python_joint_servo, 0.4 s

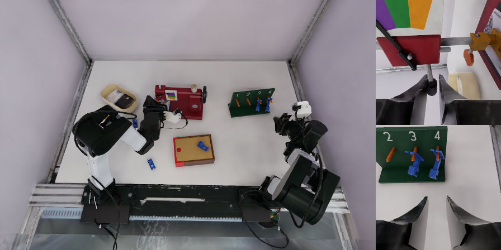R joints -34 68 15 33 -41 -12, 305 -392 116, 96 13 -25, 14 -99 0, 24. L joints -38 110 29 73 -35 84, 391 164 119, 99 -3 -11, -11 -1 -99, 14. Camera -147 -22 874, 48 2 -88, 2 -100 -1
right.servo_j([-0.598, 1.189, 0.267, 0.570, -0.709, -0.217])
right.gripper.move(0.024)
left.servo_j([-0.656, 1.918, 0.513, 1.267, -0.608, 1.471])
left.gripper.move(0.014)

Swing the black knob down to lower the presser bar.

right.gripper.move(0.023)
left.servo_j([-0.657, 1.941, 0.478, 1.239, -0.574, 1.448])
left.gripper.move(0.009)
